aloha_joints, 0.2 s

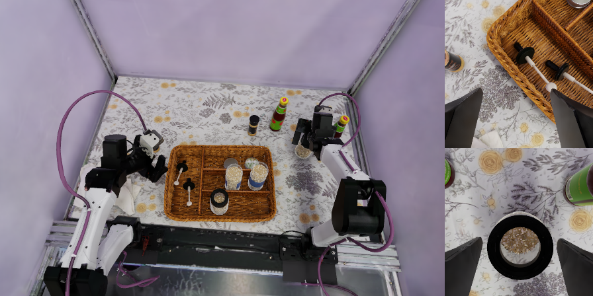R joints 1 90 57 -14 10 9, 399 -319 98, 68 -15 -71, -20 -98 1, 83. L joints -1 46 42 -38 32 24, 232 232 171, 63 -52 -58, -63 -77 1, 75. Camera -156 2 990, 49 2 -87, 6 -100 2
[-0.024, 0.805, 0.726, -0.671, 0.562, 0.424, 0.88, 0.023, 1.573, 0.990, -0.248, 0.166, 0.155, 0.98]

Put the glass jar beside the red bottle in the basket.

[-0.024, 0.805, 0.726, -0.671, 0.562, 0.424, 0.89, 0.017, 1.596, 0.979, -0.205, 0.162, 0.150, 0.99]
